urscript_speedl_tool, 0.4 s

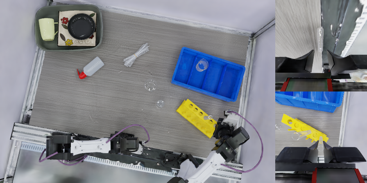R 407 1378 -3, 11 79 60, 98 0 -18, 15. L -85 1487 -81, 17 98 -4, -19 0 -98, 48. Camera 1526, 1 99 12, 100 -1 0

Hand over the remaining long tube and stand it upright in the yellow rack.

speedl(in_tool([-0.019, -0.004, 0.021, 0.02, -0.02, 0.02]), a=5) # right
rq_move(255) # right
speedl(in_tool([-0.012, 0.002, 0.025, -0.01, -0.03, 0.00]), a=5) # left
rq_move(113) # left
